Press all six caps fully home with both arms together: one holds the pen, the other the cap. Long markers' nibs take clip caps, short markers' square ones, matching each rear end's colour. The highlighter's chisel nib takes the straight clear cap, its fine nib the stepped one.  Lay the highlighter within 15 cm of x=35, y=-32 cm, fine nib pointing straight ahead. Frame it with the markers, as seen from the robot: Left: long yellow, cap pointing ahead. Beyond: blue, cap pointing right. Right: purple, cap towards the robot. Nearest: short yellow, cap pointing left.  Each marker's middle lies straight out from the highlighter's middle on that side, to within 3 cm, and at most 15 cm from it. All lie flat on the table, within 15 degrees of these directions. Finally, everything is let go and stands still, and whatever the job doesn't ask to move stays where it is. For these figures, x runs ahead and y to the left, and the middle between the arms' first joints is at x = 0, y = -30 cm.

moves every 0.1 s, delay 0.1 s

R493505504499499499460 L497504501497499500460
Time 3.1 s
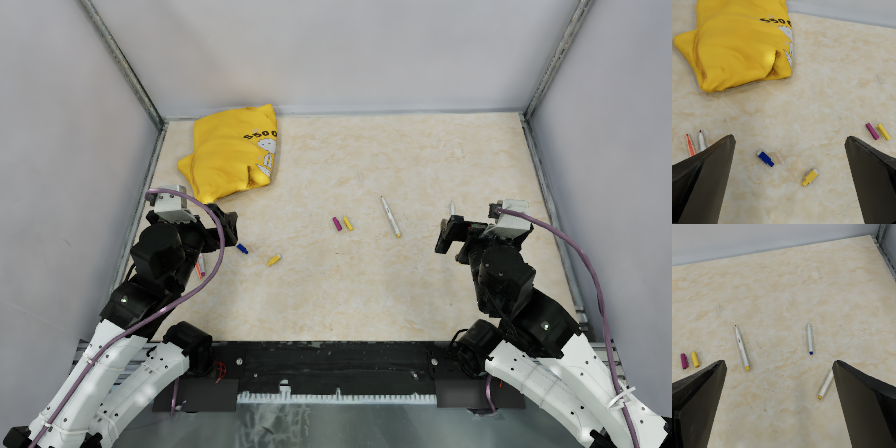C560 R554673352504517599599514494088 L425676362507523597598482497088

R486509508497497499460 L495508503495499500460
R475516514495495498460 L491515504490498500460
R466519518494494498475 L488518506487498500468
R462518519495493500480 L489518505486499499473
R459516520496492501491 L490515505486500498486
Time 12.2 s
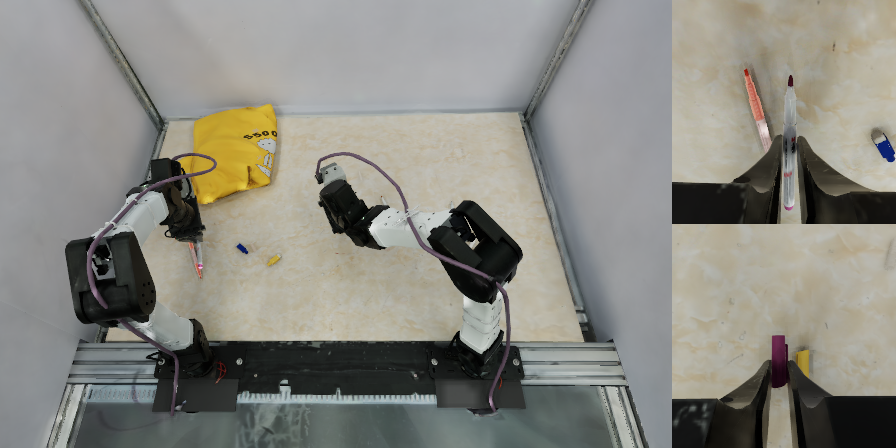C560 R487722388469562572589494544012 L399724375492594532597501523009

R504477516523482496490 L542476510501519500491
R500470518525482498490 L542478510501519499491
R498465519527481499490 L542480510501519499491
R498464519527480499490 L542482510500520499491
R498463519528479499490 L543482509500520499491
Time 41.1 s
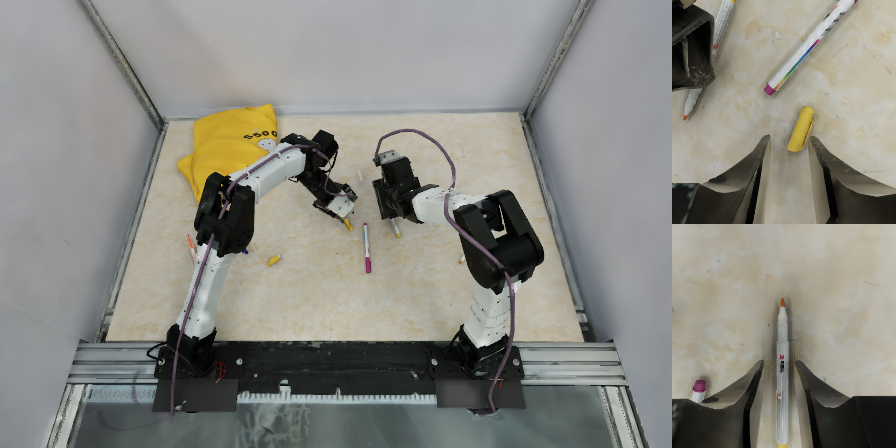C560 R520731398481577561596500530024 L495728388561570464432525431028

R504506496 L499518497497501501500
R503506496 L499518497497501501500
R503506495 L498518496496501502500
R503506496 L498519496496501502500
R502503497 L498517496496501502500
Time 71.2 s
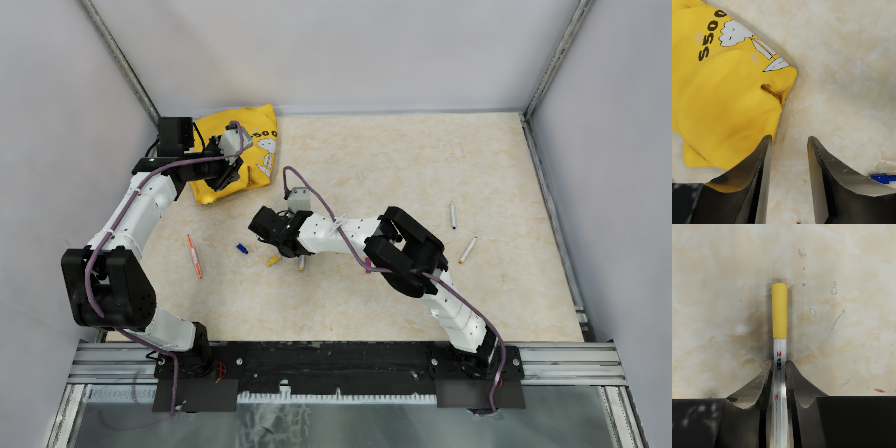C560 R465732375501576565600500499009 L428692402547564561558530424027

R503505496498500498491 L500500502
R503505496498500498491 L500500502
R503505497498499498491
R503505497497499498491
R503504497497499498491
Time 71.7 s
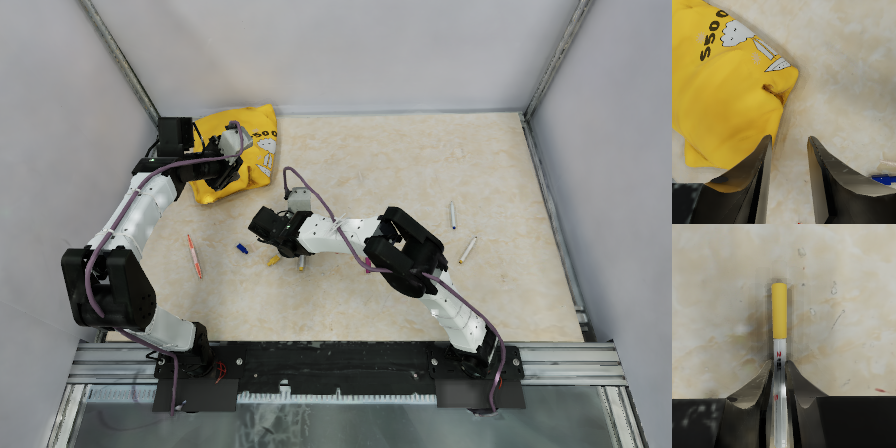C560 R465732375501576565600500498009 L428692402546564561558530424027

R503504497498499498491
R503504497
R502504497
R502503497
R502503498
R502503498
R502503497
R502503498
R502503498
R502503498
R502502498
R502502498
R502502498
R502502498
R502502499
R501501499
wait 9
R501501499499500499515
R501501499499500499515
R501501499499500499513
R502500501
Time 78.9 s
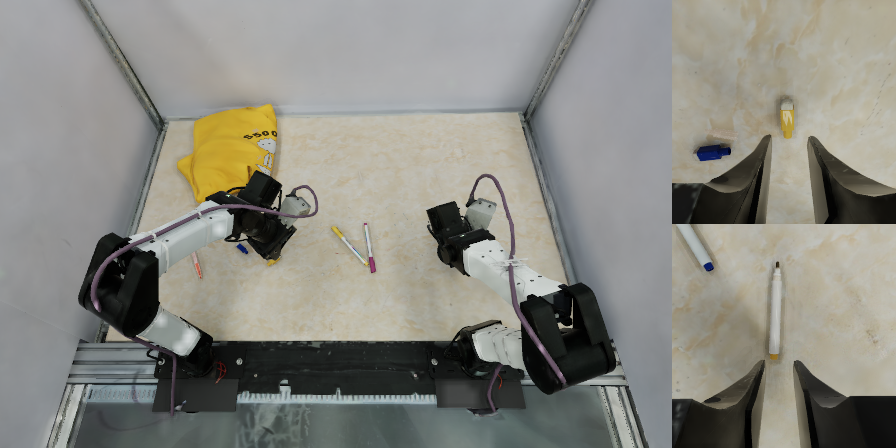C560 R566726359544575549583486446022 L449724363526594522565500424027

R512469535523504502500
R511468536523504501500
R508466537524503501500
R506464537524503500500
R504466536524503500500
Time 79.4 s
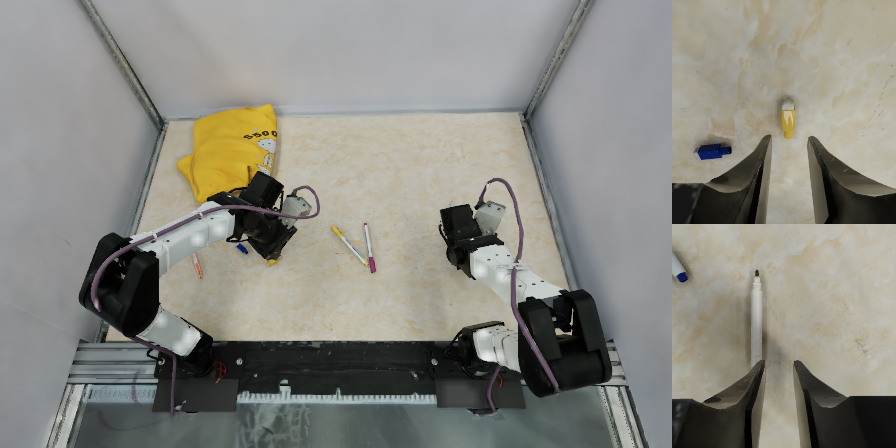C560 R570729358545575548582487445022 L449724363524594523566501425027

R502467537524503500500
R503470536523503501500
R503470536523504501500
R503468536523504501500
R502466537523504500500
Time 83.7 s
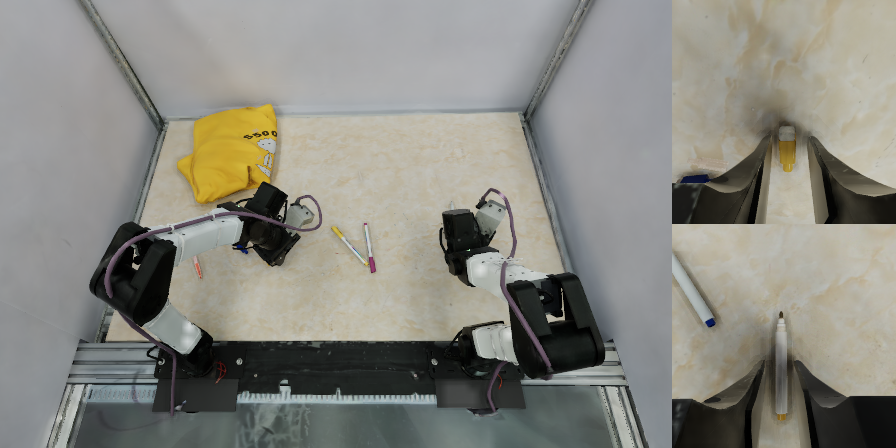C560 R571732368545565561581499442022 L450734364525594523566501425027

R499504497 L498502499
R499503497 L498502499
R500503497 L498502499
R500503497 L498502499
R500503497 L498502499
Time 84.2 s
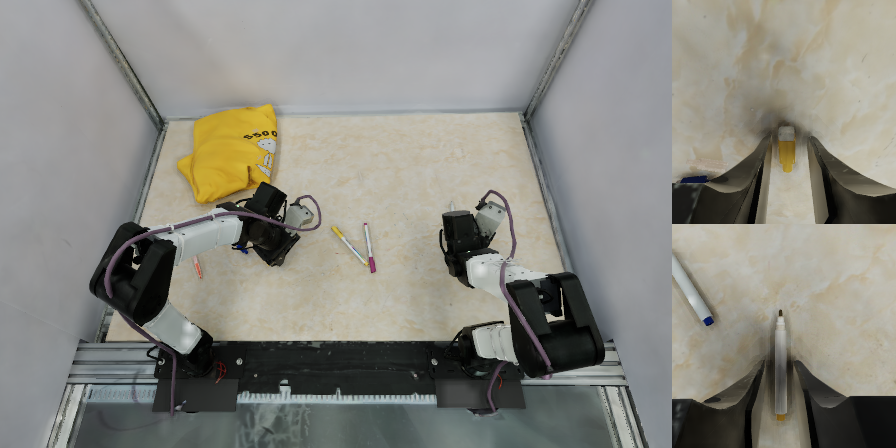C560 R571733368545565562581499442022 L450734364526594522566500425027

R500503497 L498502499
R500503497 L498502499
R500503497 L498502499
R500503497 L498502499
R500503497 L498502499
R500503497498499500477 L498502499500499501473
R500503497498499500477 L498502499500499501473
R499503497498499500486 L497502499500499501484
R499503497498499500492 L497502499500499501488
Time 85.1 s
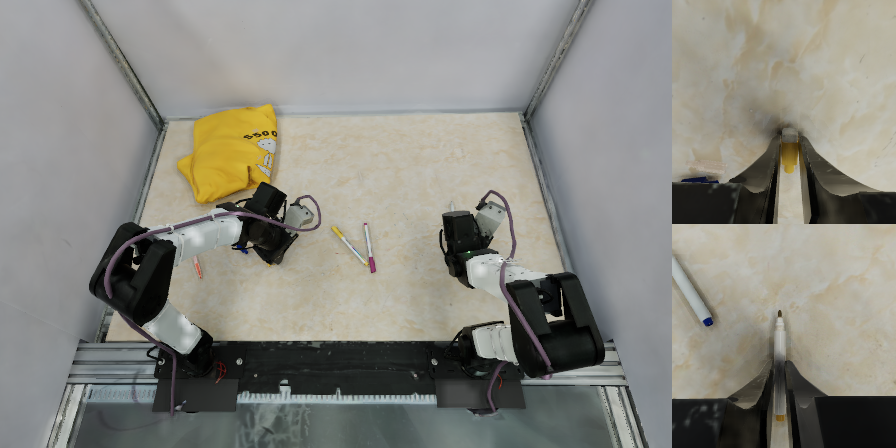C560 R571733368545564562581499442008 L450734364527594522565500424012

R499503497498499500492 L497502499500499501488
R499503497498499500492 L497502499500499502488
R499503497 L497502499
R499502497 L497502499
R500497497 L497496499
R500491497 L497490499
R500478498 L497477499
R500465499 L497464499
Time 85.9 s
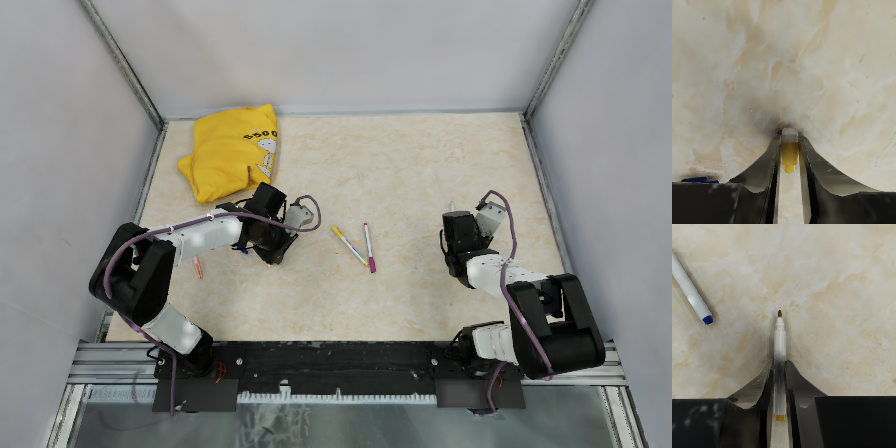C560 R571733367544565561582499442008 L450734363526594522565499424012

R497455501501499502492 L501454500500496500490
R494446505505498503492 L508446506503494498490
R486449503507494508492 L516451504502487495490
R479456497507491511492 L522459501500480493490
R473461492507487515492 L528465498499475491490
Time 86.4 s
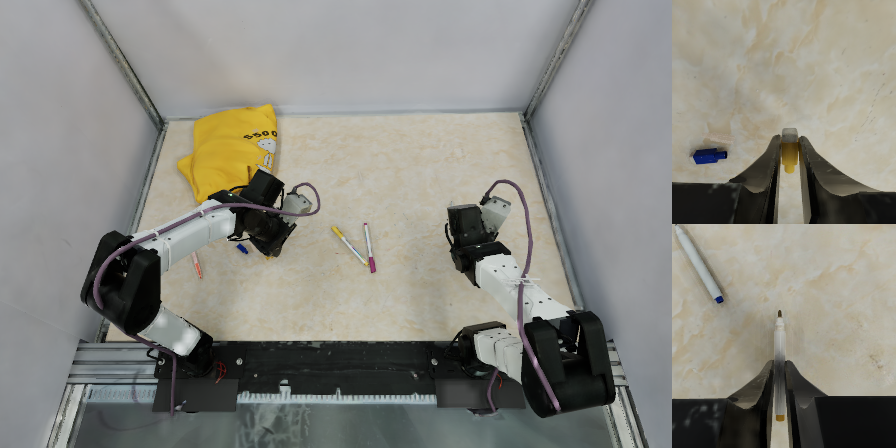C560 R568723363537571560584501446008 L451723364527594523569498428012

R468462490507485517492 L531466499499472490490
R464460491508483519492 L533463503500469489490
R463459492508482519492 L533461505501468489490
R463459492508482519492 L534461506502467488490
R464459492508482518492 L533462506502467488490
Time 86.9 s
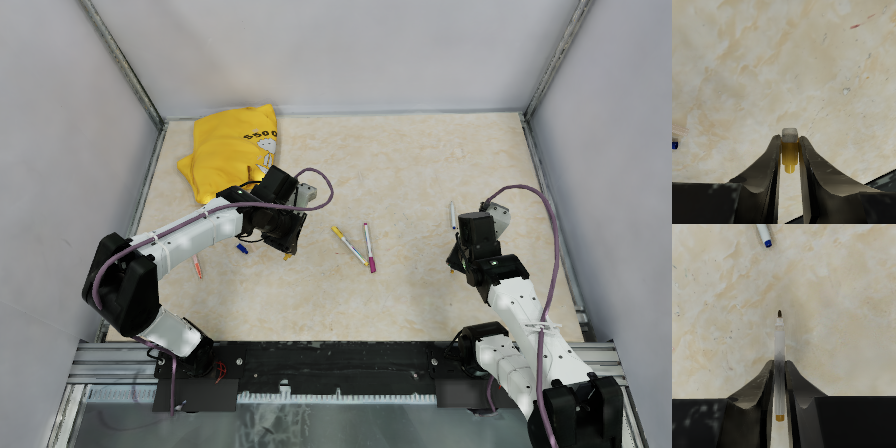C560 R557717354510576565590521462008 L463716361530592526585487450012

R464458491509482519492 L533463506501467488490
R463456491510482519492 L533461507501467488490
R463455490510482520492 L532462508501467488490
R463454490511482520492 L530466507501468489490
R463454489511482521492 L529470506500468490490
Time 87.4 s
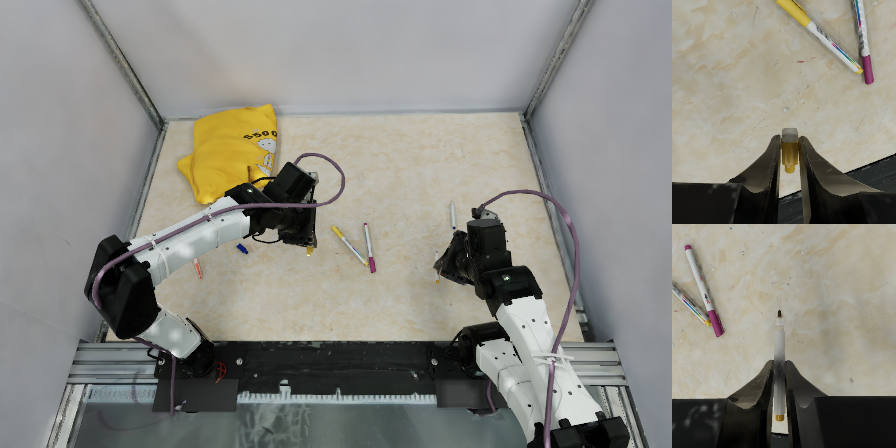C560 R545711347481575564589541478008 L474708361532588534594475476012

R463453489511482521492 L530471506500467490490
R464453489511482521492 L531469507500467490490
R464453490511483521492 L530468507500466489490
R464451489512483522492 L529467508501466489490
R463450488512483522492 L528468507501465489490
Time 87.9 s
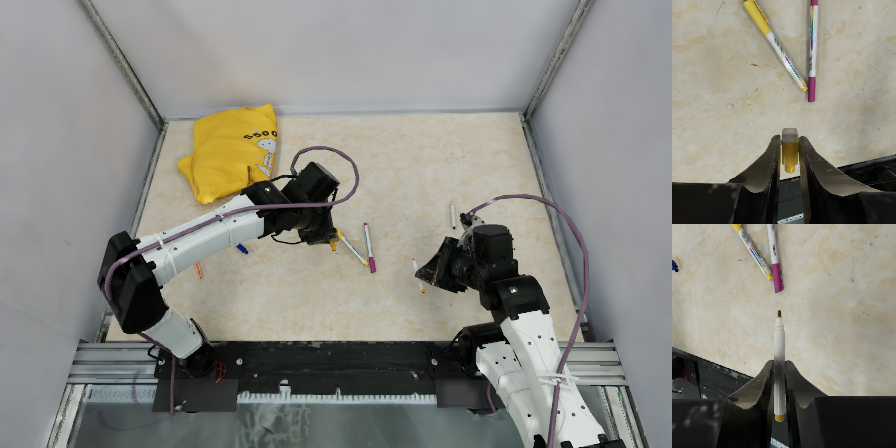C560 R532704339449565557578563498008 L487700360529586542592463510012

R462451487512483522492 L527469506501467490490
R465454489512484521492 L523472506501470491490
R472458494512488518492 L516476506501475493490
R478464502512492515492 L511480502502481495490
R481469506511494512492 L509483499503487497490
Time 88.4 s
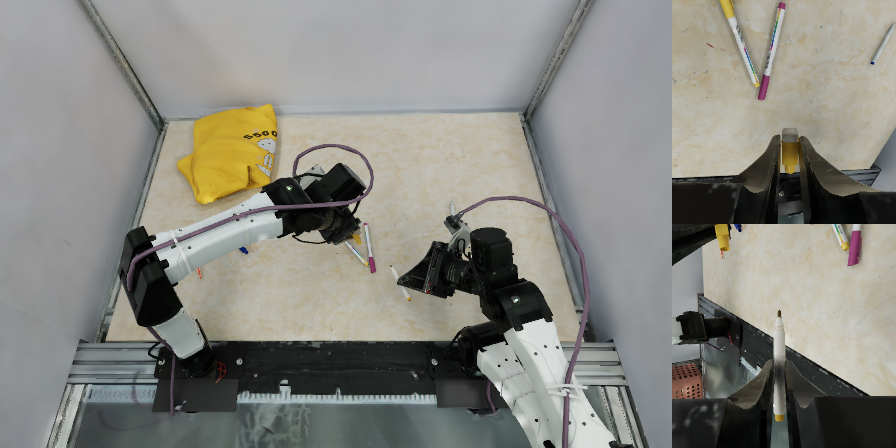C560 R521695332427551546562578511008 L498694360525584547581455537012

R484471509511496510492 L509484496503491498490
R486472511511497509492 L508484497504494498490
R488474512511498508492 L507484499504494498490
R489476513511499507492 L505485500504496499490
R490477514511499506492 L505485499504497499490
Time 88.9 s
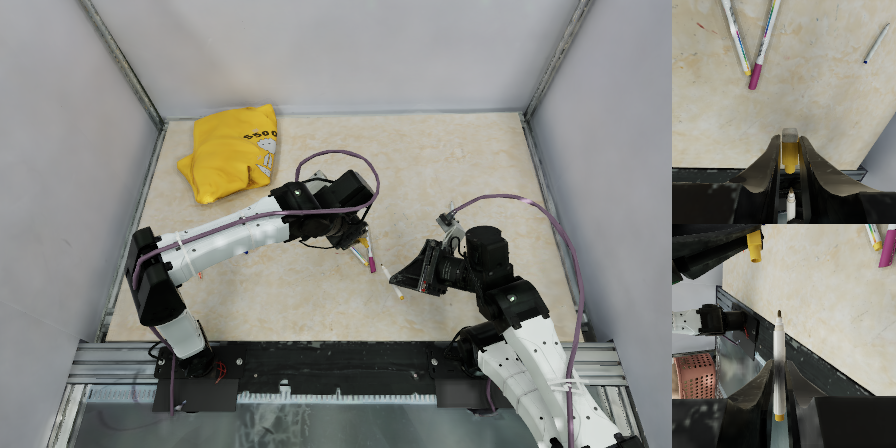C560 R517693332422545543555582515008 L501693357524585547578454542012

R491478516510499505492 L506485498505498499490
R492478517510500504492 L505486498505498499490
R493478514510500504492 L504486501505497499490
R494476512512500505492 L502486504505497499490
R495475511512500505492 L501486506505496499490
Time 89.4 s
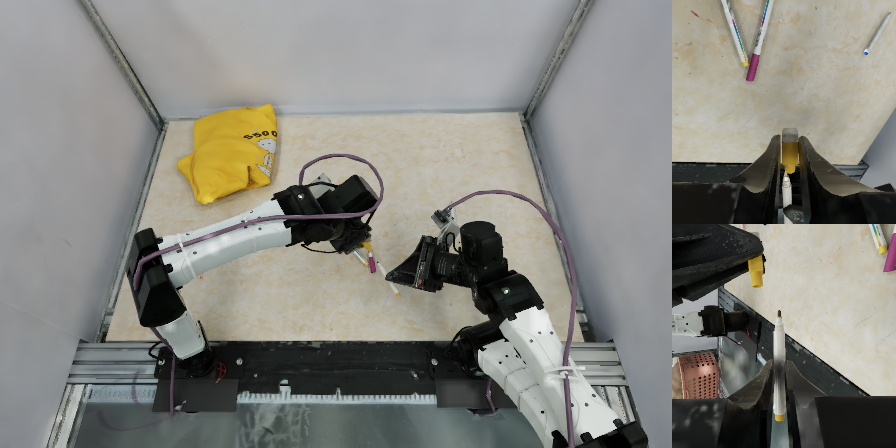C560 R515694334421545542554583514008 L503693354526585547579454541012

R496476510512500505492 L501486506505496499490
R496477509511500504492 L500486506505496500490
R496477509511501504492 L501487505504497500490
R497478509510501504492 L500491503503498500490
R498480508509501503492 L499498502
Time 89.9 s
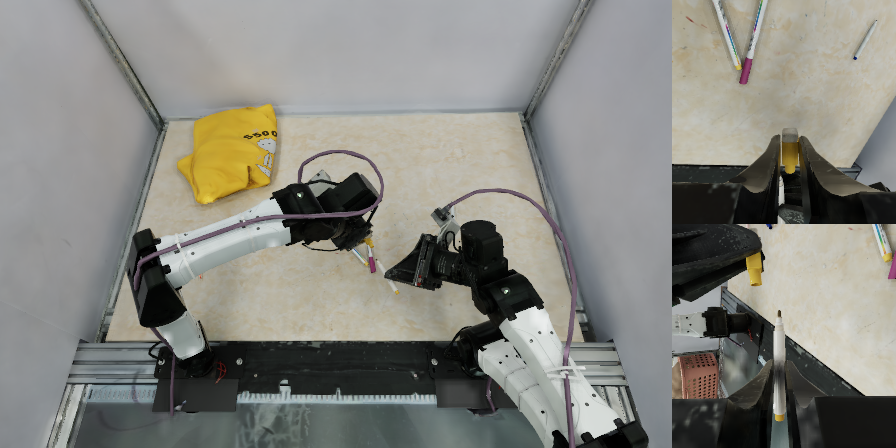C560 R515692334420542543553583517008 L504689356525582551577451541012

R499484507507501502492 L498503500
R500488505505501501492 L499503499
R500493503503501501492 L499502499
R501498502 L500502499
hold
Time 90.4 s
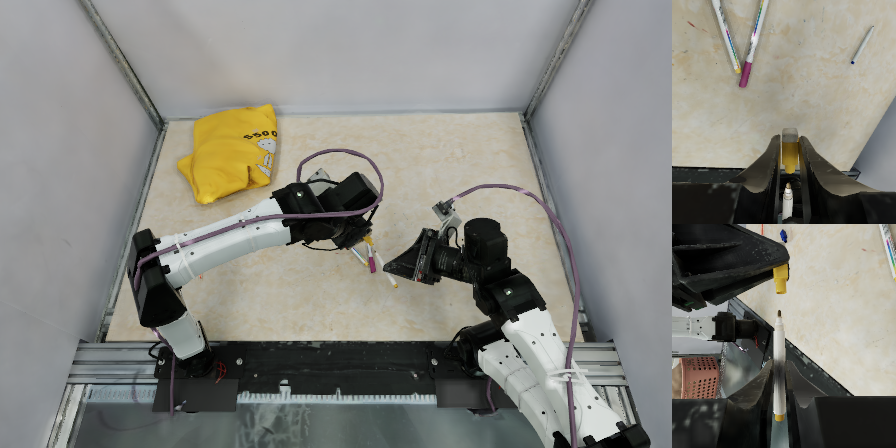C560 R514687336419537546551583523008 L503689356524582552577451541012

R501502500
R501502500
R500502500
R500502500
R500502499
R501502500
R501502500
R500502499
R500502499 L501500497
R500502499 L503499495499501500490
R500502499 L504499493
R500502499 L504499492499502500490
R500502499 L503499495
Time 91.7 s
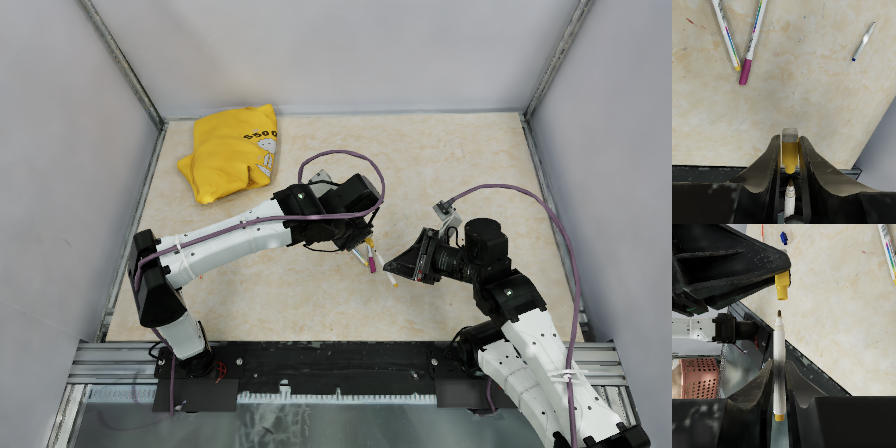C560 R514687336419536546551583524008 L504689355524582552578452540012

R500502499 L501498497
R500502499 L500498499
R500502499 L500498499
L500498499
L500498499
L500498499
L501498499
L501497499
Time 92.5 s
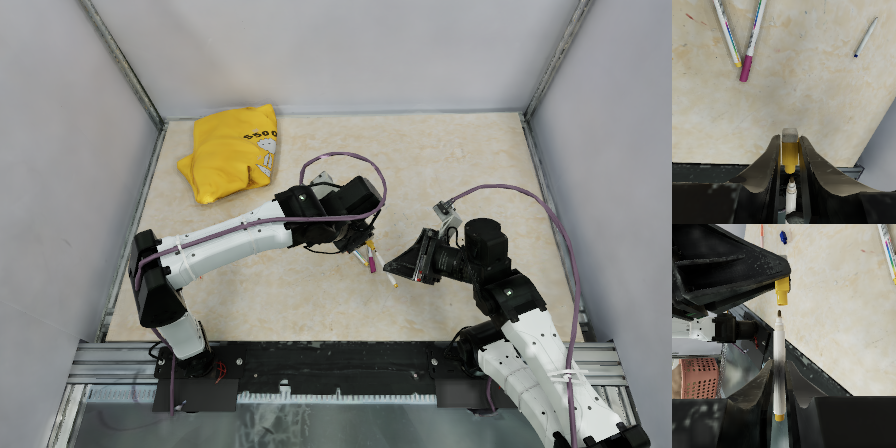C560 R514687336419537546551583523008 L504689354525582551578452540012

L501497500
L502497500
L502496501
L502497501
L501498501
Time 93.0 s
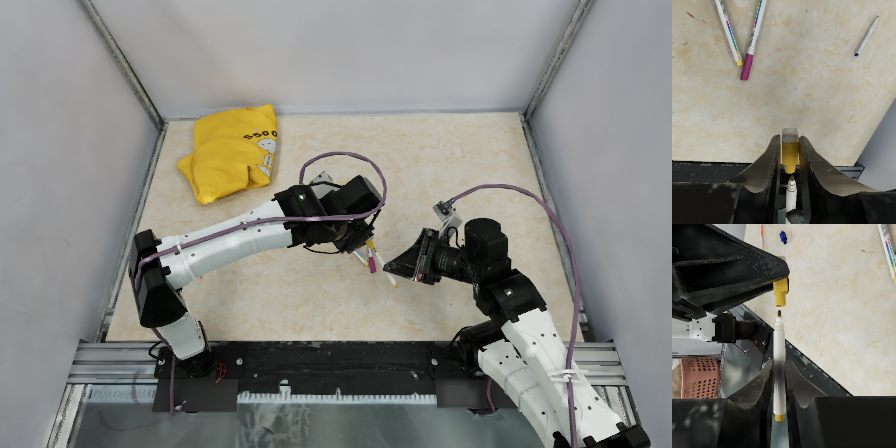C560 R514687336419537546551583523008 L504689354525583551578452540012

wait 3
L502501497500501500490
L503500495
L503500495
L504500493500502500490
L504500493500503500490
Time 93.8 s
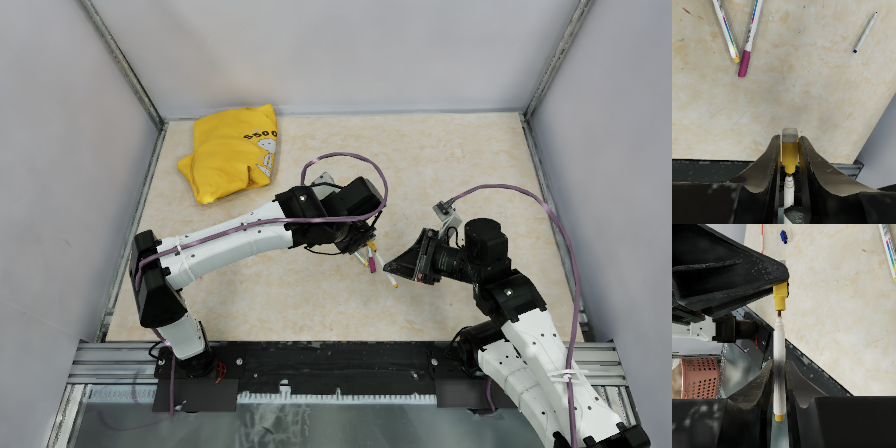C560 R514687336419537546551583523008 L505688353526583550578452540012

L503500494
L502500496
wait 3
L502500495
R500500501 L504499492
R500499503501501499492 L505500490499502499490
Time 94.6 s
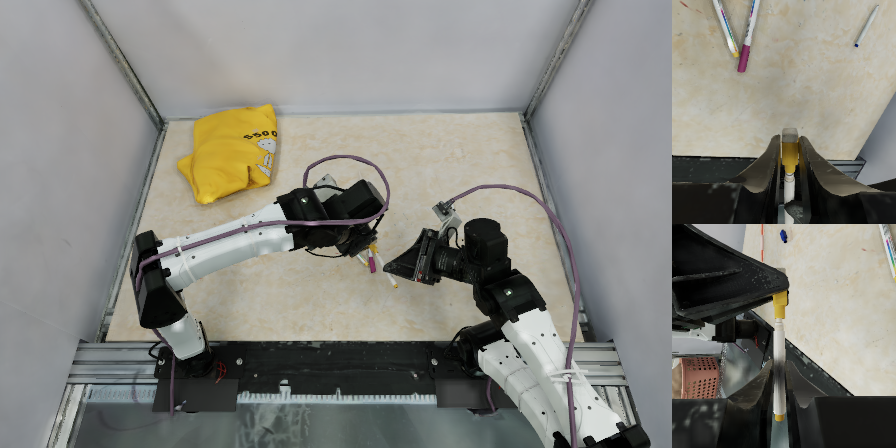C560 R514687336419537546551583523008 L506689351526583550579452538012

R501498504502502499492 L505500490498502499490
R501498506503502499492 L505500492498502498490
R502497507503503499492 L507499489497503498490
R502496509504504499492 L508500487497503498490
R502495510505504499492 L509500485496504497490
R502495510505504499492 L509499485496504497490
R502495510505504499492 L509499486496504497490
R502495510505504500492 L509499486496504497490
R502495510505504500492 L509499486496504497490
R502495510505504499492 L509499486496504497490
R502495510505504500492 L509499486496504497490
R502495509504504500492 L508499486497504497490
R502495509504504500492 L508499487497504497490
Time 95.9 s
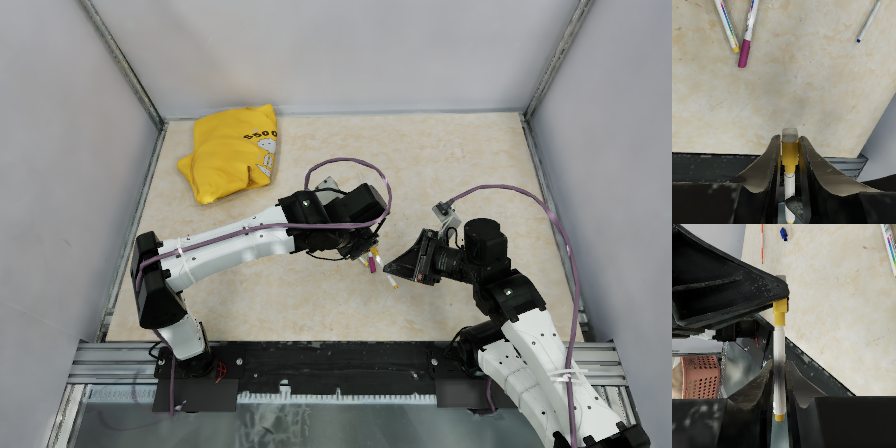C560 R514687336419537545551583523008 L506689349527583549579452538012

R501495508504503500492 L505500490497503498490
R501495508504503500492 L505500490497504498490
R501495508504503500492 L505500490497504498490
R501496508504503500492 L505500490497503498490
R501496508504503500492 L505500491497503498490
R501496508504503500492 L505500491497503498490
R501496508504503500492 L505500491497503498490
R501496508504503500492 L505500491497503498490
R501496508504503500492 L505500491497503498490
R501496508504503500492 L505500491497504498490
R501496506503502500492 L504500493498503499490
R501497504 L502500496499502499490
R500498503502501500492 L501499499500501500490
R500498503
R500499501501500500492 L499499501500500500490
R500499499 L498499504501499500490
L498499504
L498499503
L498499503
L498499503
L498499503
L498499503
L497500503
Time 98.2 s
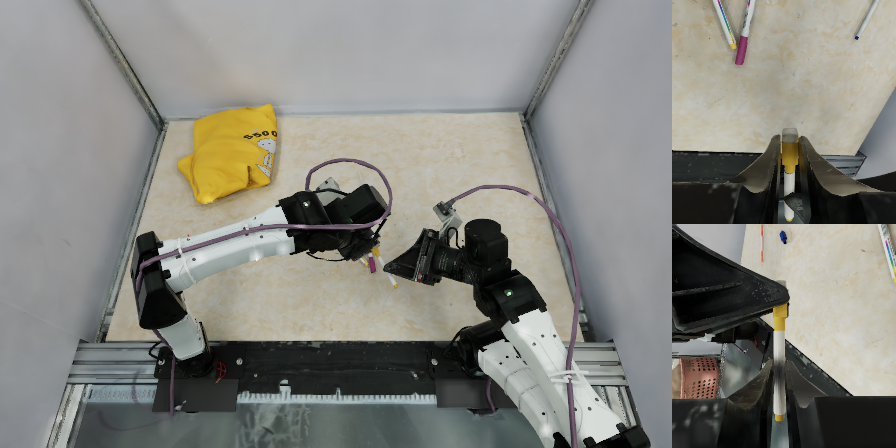C560 R514687336419537546551583523008 L507689349527583549579451538012

L497500503
L497500503
L497500503
L497500503
L498500502
L498500502
L498500502501499501514
L498500502501499501513
L498500502501499501512
R498501495497498500492 L496500505
R498502494496497500492 L495500507502498502500
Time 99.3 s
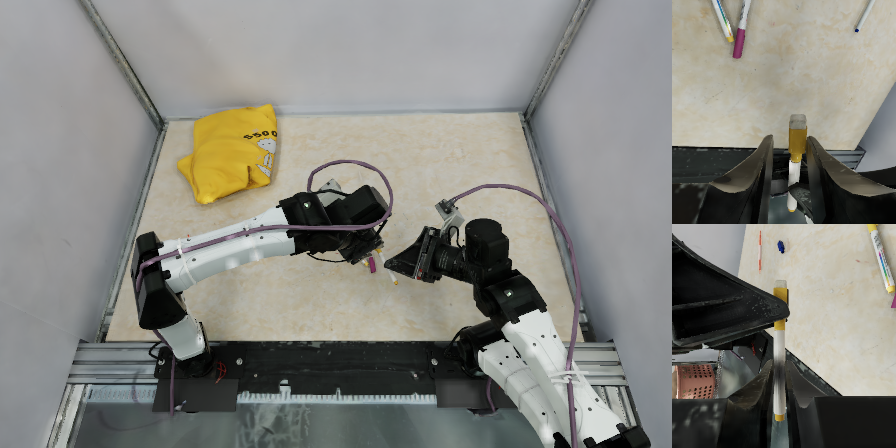C560 R515687338421536549552582524008 L508688348529583547579451537024

R498502494496497500492 L494500506502498502500
R498502494497497500492 L495500506502498502500
R499501494497497500492 L493496506502498502500
R499501494497497501492 L490492505502498501500
R499501494498497501492 L485485505
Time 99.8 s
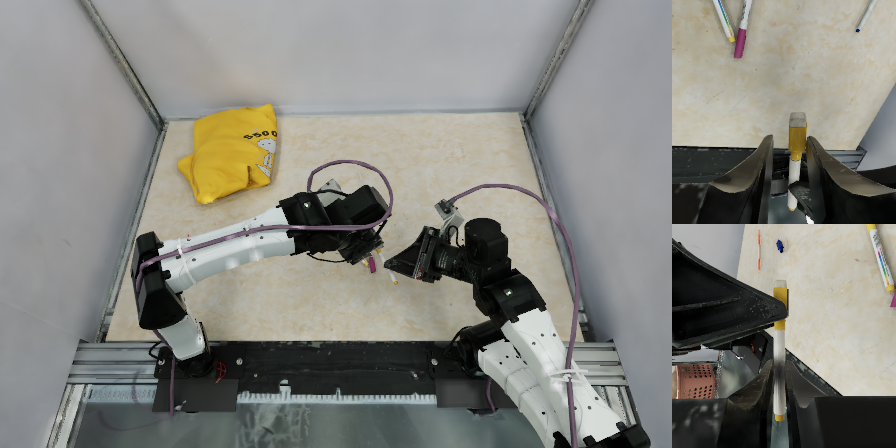C560 R514687338421536549552582523008 L508689348529583547579452538024

R499500496 L481478506
R497502497501496499492 L473480509501497502500
R496505500503495497492 L466484512500496503500
R491510501508491495492 L460497513499495505500
R487514502512487493492 L457508513498495506500
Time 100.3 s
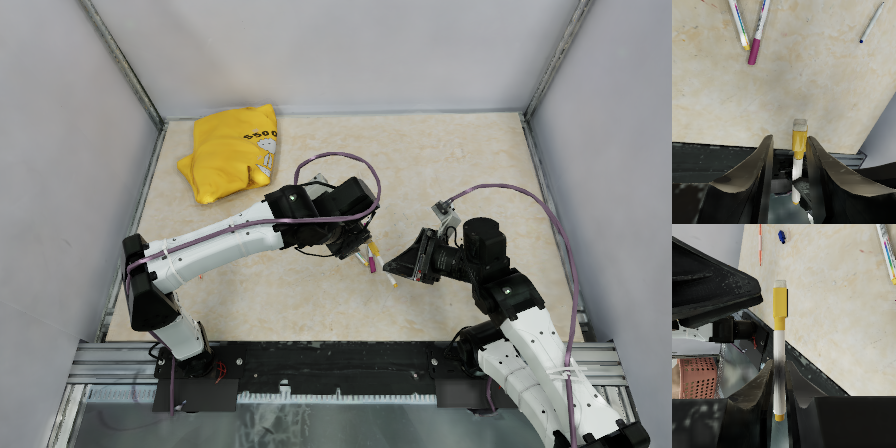C560 R514688337419538545552582524008 L500685350525584548579454541024

R489510502513488495492 L466512508498497505500
R488512504515487494492 L465517507496497507500
R487515505518486493492 L466518507496497506500
R488514503515487494492 L471516505496498505500
R488517504516487494492 L466517506495498505500
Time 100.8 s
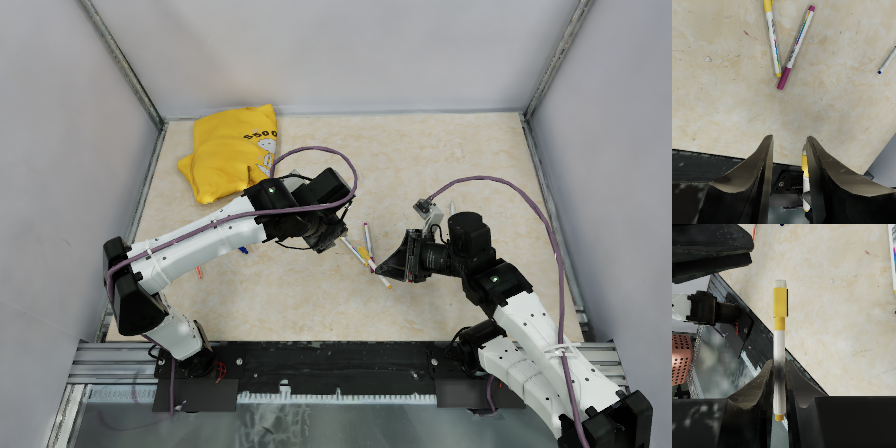C560 R509692337416540536553575540008 L487689355516587547578460548024

R489517505517487494492 L466516506495498505500
R490514504515488495492 L472514505496498504500
R488516503517486494492 L470516505496498505500
R486517504518484493492 L470517505496498505500
R484518503520482493492 L462521507495497506500
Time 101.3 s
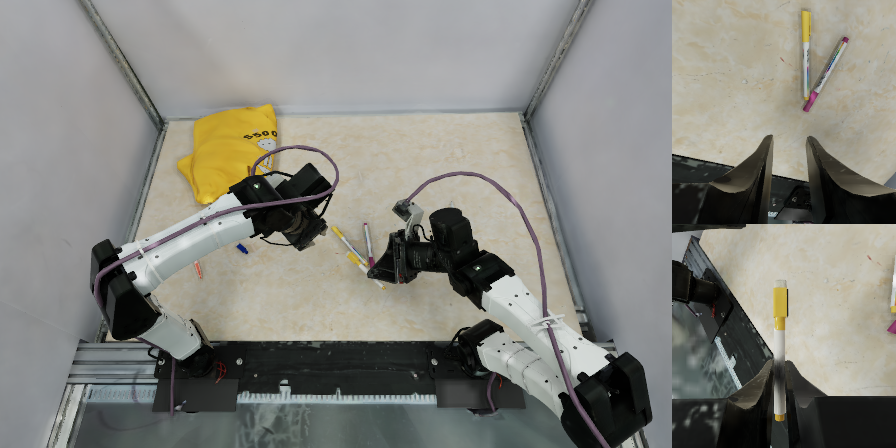C560 R505699338415544527552565556008 L476694358508590544577467554024

R484519505520482492492 L458521510494496506500
R489510506518487495492 L470515506496498504500
R488507507520486496492 L471515506496499504500
R485507509521485496492 L469517505496499504500
R486505509518488497492 L473515505496499503500
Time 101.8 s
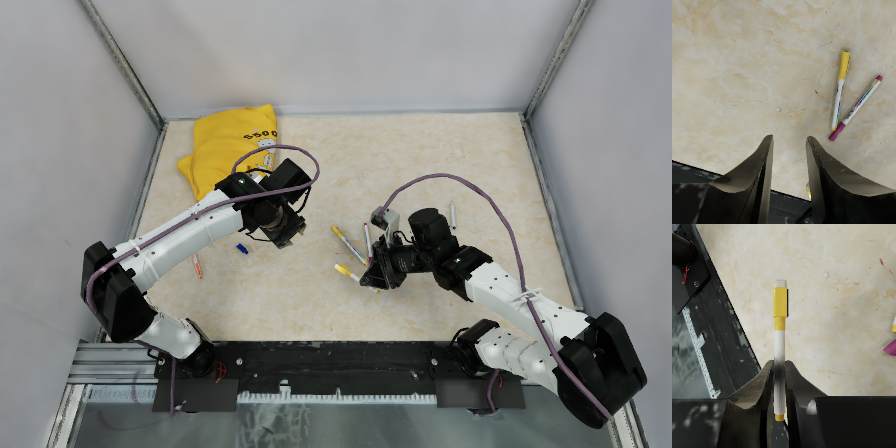C560 R501707337415550516544552573008 L463700361498592539576476561024

R485506510519487496492 L469517507496498504500
R485506511521486496492 L470517508496498504500
R486503511519488497492 L475515506497498503500
R486506511519487496492 L471517507496498504500
R486507511519487495492 L469518508496498504500
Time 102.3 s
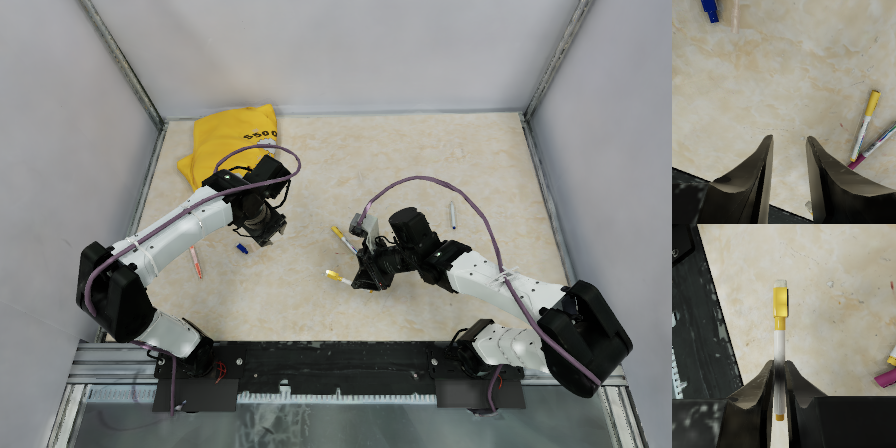C560 R496712337417554508533538587008 L450705365490594534573483567024

R488504511517489497492 L473516507497499503500
R486507510518487496492 L469518507496498504500
R486509510519486495492 L469520507495498505500
R486506509517488496492 L474517507496499504500
R486508509517487496492 L471521507495498505500
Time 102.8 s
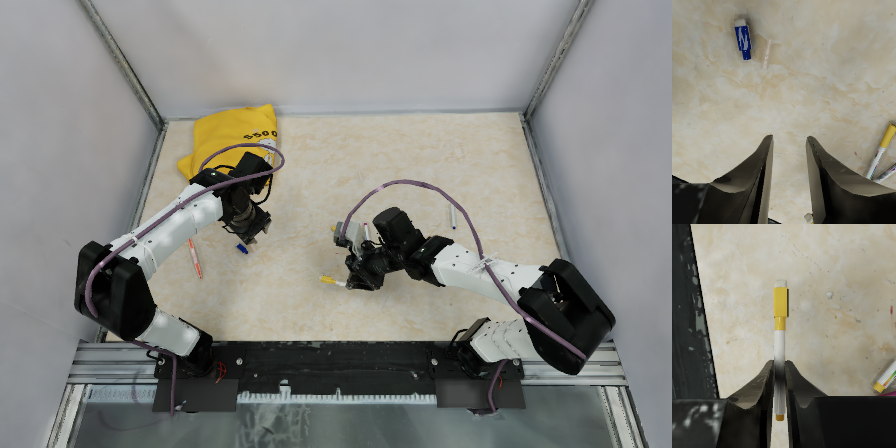C560 R492716338419559503522525594008 L441709368485594531570488571024

R486509510518486495492 L470524507495498506500
R486515510517487495492 L466528508494497506500
R487518509516488496492 L466528508494497506500
R492516507513492497492 L473524506495499506500
R494515507510495499492 L481522504497500505500
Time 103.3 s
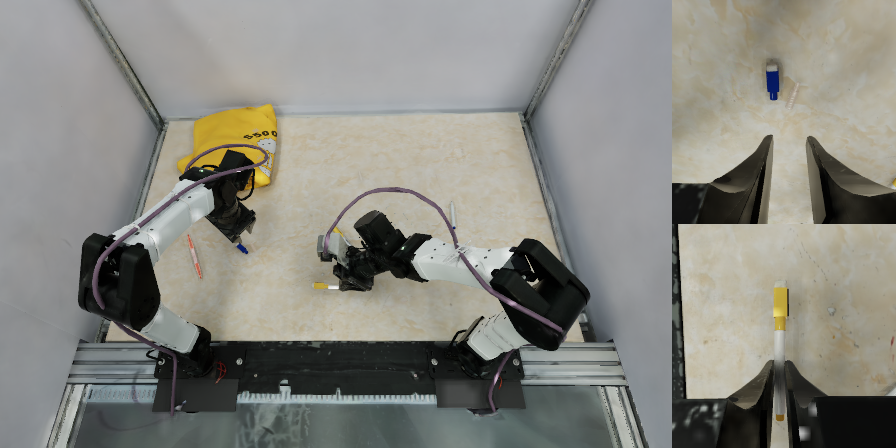C560 R488724339425566498505509599008 L428716371478595524565495576024

R496513506508497501492 L486520502498501504500
R497514505506498501492 L488520501498501504500
R500516503505499501492 L489518501498500504500
R502516501504499500492 L490517501498500504500
R502515500503500500492 L492515500498500503500
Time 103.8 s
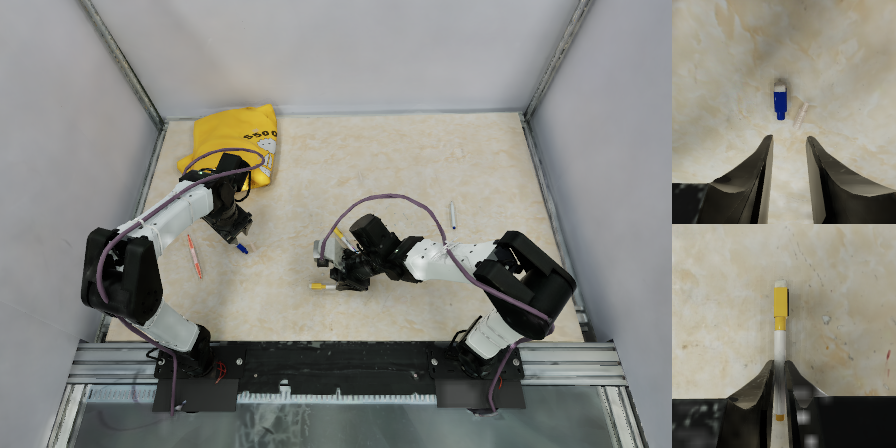C560 R486728341425566499502504600008 L425720372477594523565497576024

R502513501 L492515499498500503500
R502513501 L492515499498500503500
R503513500 L493515499498500503500
R503511499 L493513498498500503500
R503508500 L493511498498500503500
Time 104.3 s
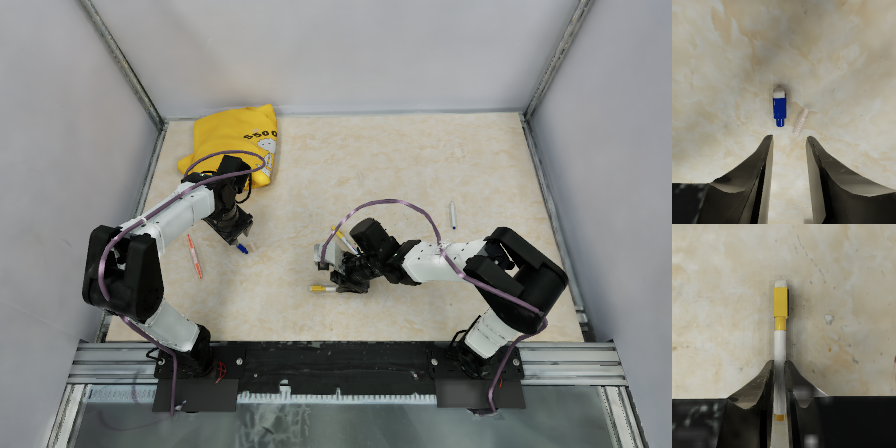C560 R486731341424565499502503600008 L425722373477594523565497576024

R503506500 L493510498498500503500
R504506499 L493509498498500503500
R504506499 L493509498498500503500
R504506499 L493508497498500502500
R504505499 L495505498
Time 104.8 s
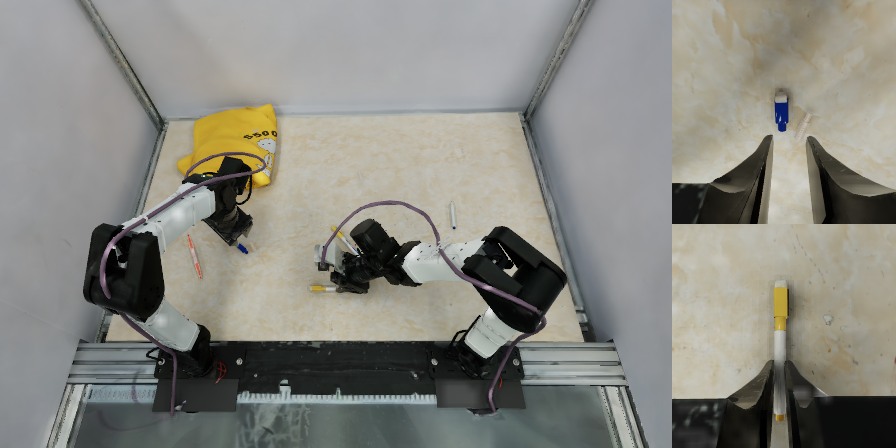C560 R486732341424565500502503600008 L424724373475594523565499576024

R502503500 L497502500
R502502499
R502502499
R502502499
R502502499
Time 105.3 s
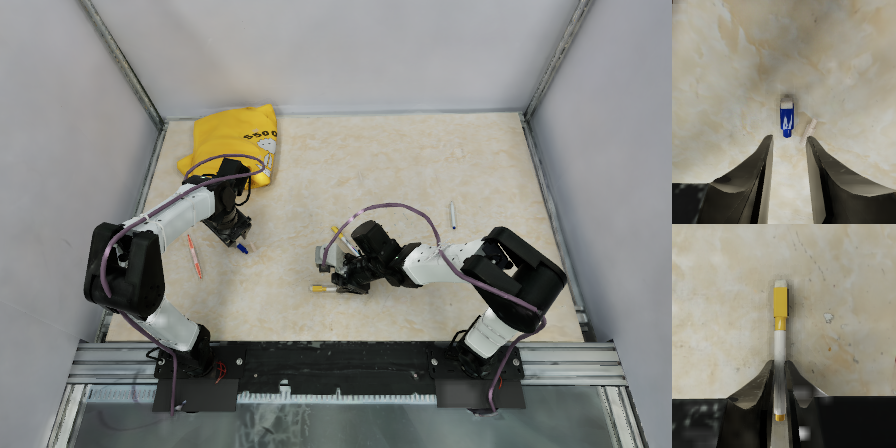C560 R486732341424565501502501600008 L423724372474594522566500575024

R502502499
R502502499
R502502498
R502502498
R502502498
R502502498499500499517
R502502498499500499517
R502502498499500499515
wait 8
R500495500
R500490500
R500478500
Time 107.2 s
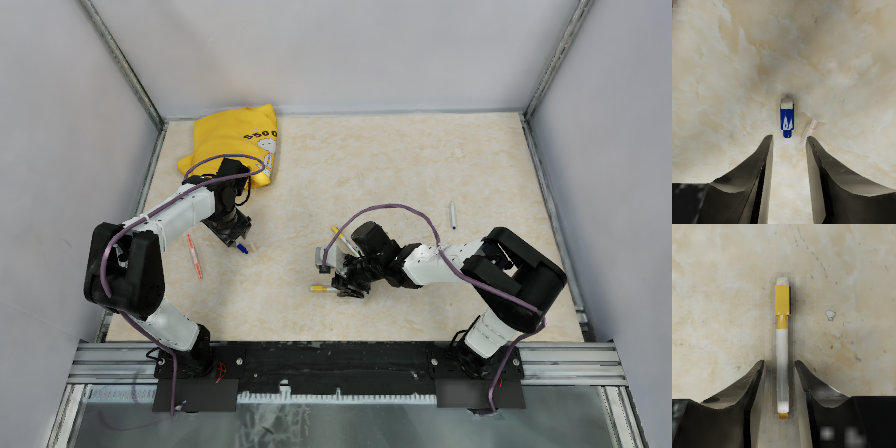C560 R486733341424566501502501600023 L423724372474594522566500575024

R500466501
R497459505501502501500
R492454512503503504500
R492462520502510504500
R495472526501516502500
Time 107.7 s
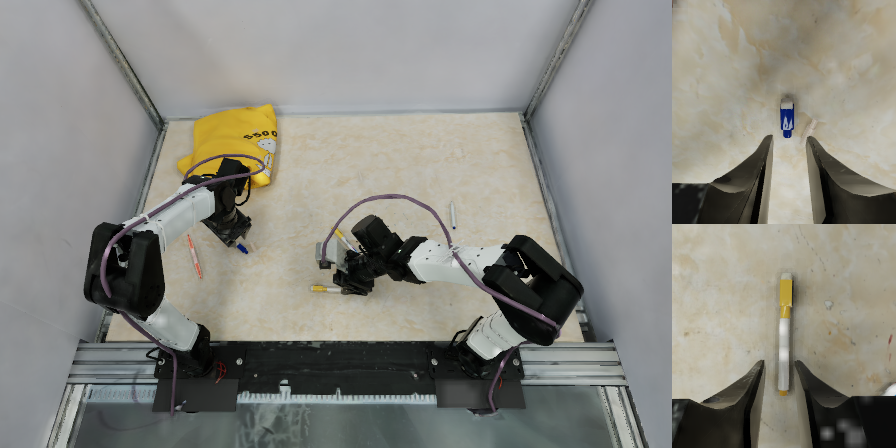C560 R489726341428569501504503600023 L423724372474594522566500575024

R497478531500521501500
R496478535501524502500
R495477540502525503500
R495478541502526503500
R495479543501527502500
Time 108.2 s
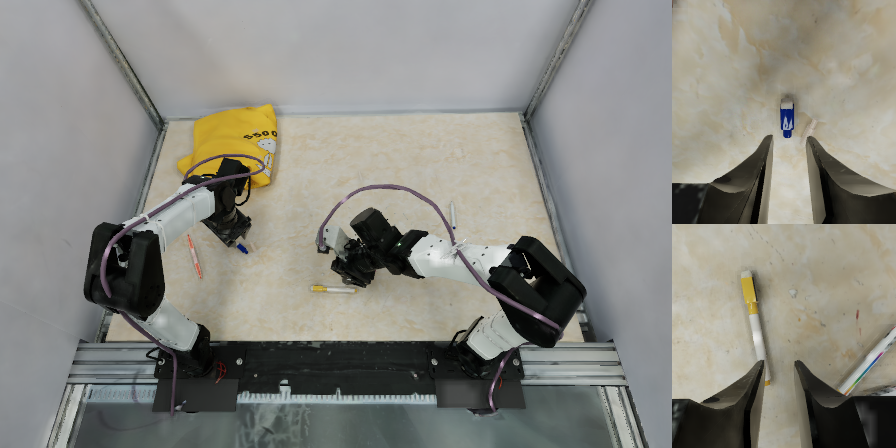C560 R491724347434573514525503597023 L423724372474594522566500575024

R496481543501528502500
R497483543501528501500
R498484542501528502500
R498483542501528502500
R498482542501528502500
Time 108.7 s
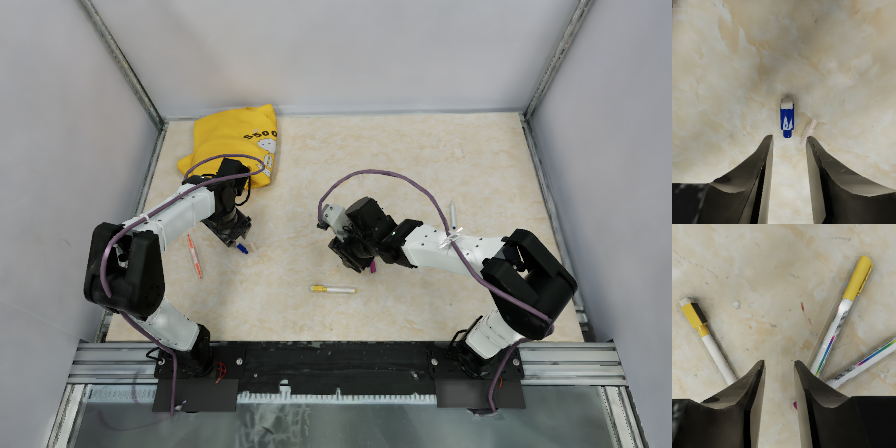C560 R493723358445577531551502586023 L423724372474594522566500575024

R498482541502528502500
R498483539502526502500
R497484532503521503500
R497489528503517504500
R496492524503514504500
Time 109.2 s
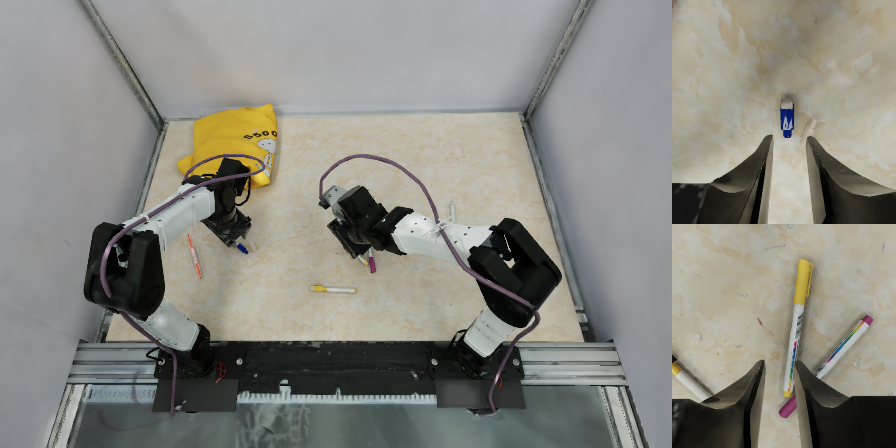C560 R494722366458580542570500571023 L423724372474594522566500575024

R495493523503512505500
R493493524504511505500
R491488522505508506500
R489488521506506507500
R488488520506505508500
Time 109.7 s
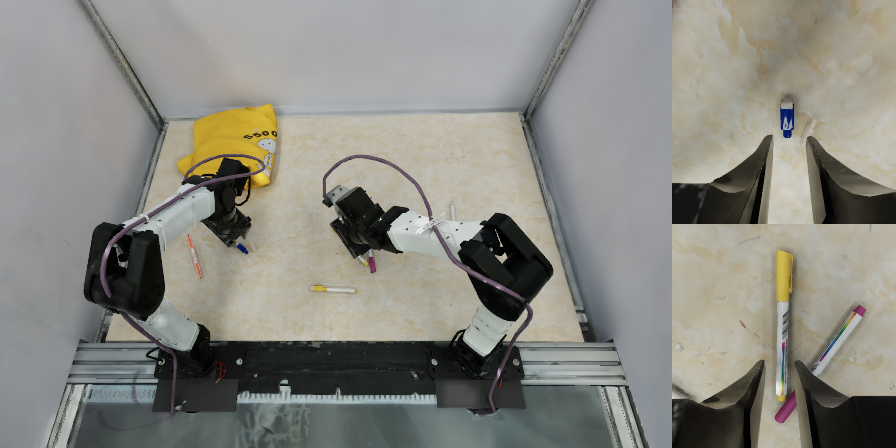C560 R497726368465583544577498563023 L423724372474594522566500575024

R487490520506505508500
R488490520506505508500
R489490519506504507500
R489488518506504507500
R490488517506504507500
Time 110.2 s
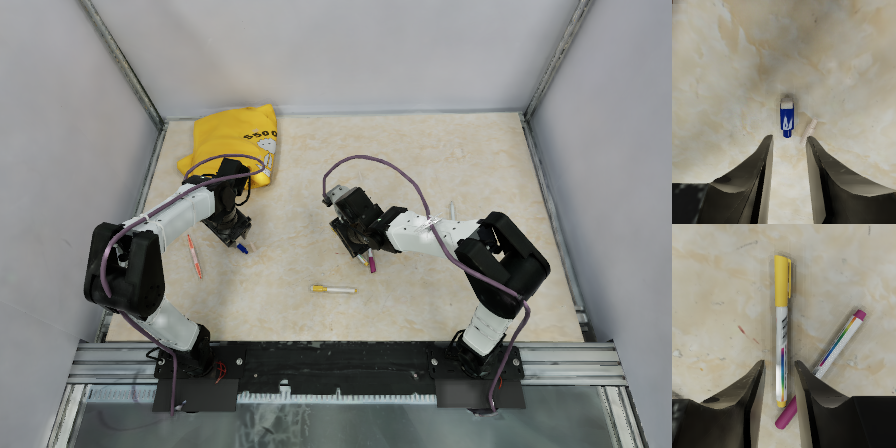C560 R496727369465582545578499562023 L423724372475594522566500575024

R490488516506504507500
R490488516505504507500
R491489514505503506500
R493491511504502504500
R494492508503501503500
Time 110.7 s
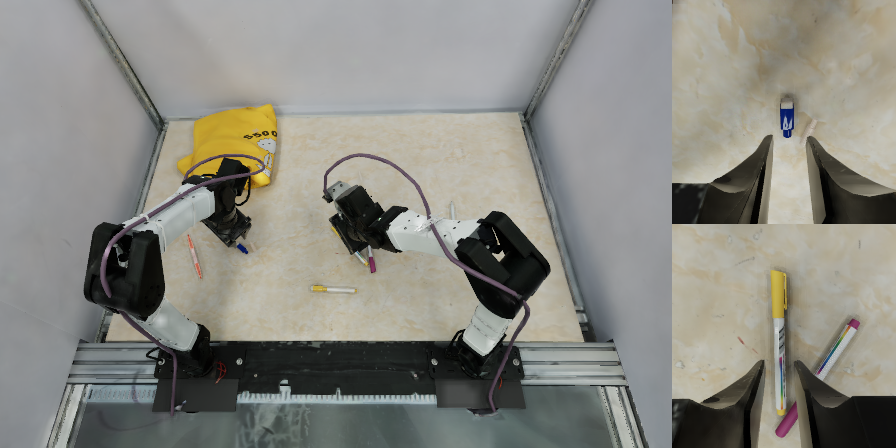C560 R495726371464579549580500560023 L423724372475594522566500575024

R495494505
R497495503
R498497502
hold
hold
